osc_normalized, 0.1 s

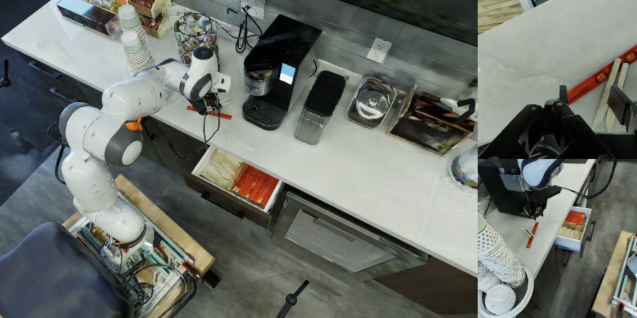R 586 103 111, 6 3 -100, 23 97 5, 47. Camera 36 -515 1198, 36 30 -89, 65 -76 1

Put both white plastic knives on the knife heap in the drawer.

[0.044, 0.040, -0.041, -0.002, 0.009, -0.021, -0.07]
